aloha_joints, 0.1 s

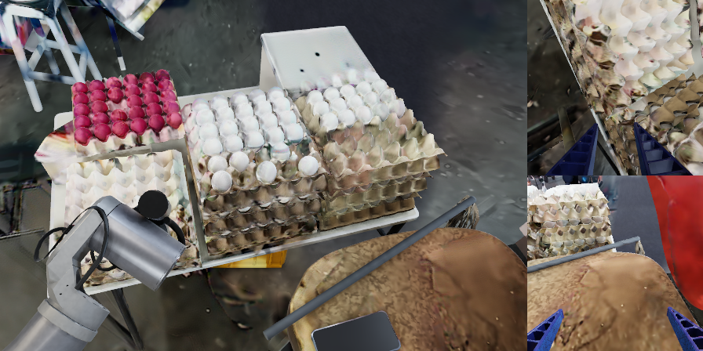R joints 42 -55 -7 -133 -23 2 -65, 334 -318 272, 92 26 -29, 26 -97 -3, 103. L joints -23 68 -7 -103 49 80 -29, 461 438 260, 46 22 -86, 88 5 48, 38. Camera 126 224 953, 60 2 -80, 12 -99 6
[-0.404, 1.185, -0.122, -1.802, 0.864, 1.388, -0.513, 0.37, 0.740, -0.951, -0.120, -2.321, -0.399, 0.030, -1.134, 1.00]

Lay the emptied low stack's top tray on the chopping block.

[-0.359, 1.183, -0.094, -1.785, 0.874, 1.357, -0.519, 0.36, 0.740, -0.951, -0.120, -2.321, -0.399, 0.030, -1.134, 1.00]
